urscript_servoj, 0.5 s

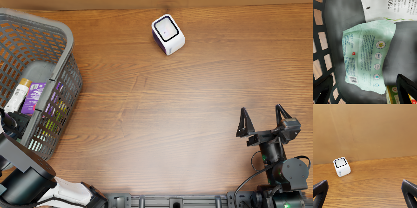R joints 4 0 1 -1 -3 10, 242 -226 213, 99 12 3, 12 -98 -16, 101. L joints 47 101 70 -57 -10 -22, 204 504 85, -8 15 -99, 92 -36 -13, 85. Camera 19 47 907, 34 2 -94, -1 -100 -3
servoj([0.0708, 0.0004, 0.0170, -0.0219, -0.0482, 0.1817]) # right
rq_move(1) # right
servoj([0.8118, 1.7699, 1.2296, -0.9876, -0.1682, -0.3822]) # left
rq_move(41) # left

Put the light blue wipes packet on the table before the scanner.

servoj([0.8274, 1.8192, 1.1641, -0.8808, -0.1662, -0.3399]) # left
rq_move(39) # left
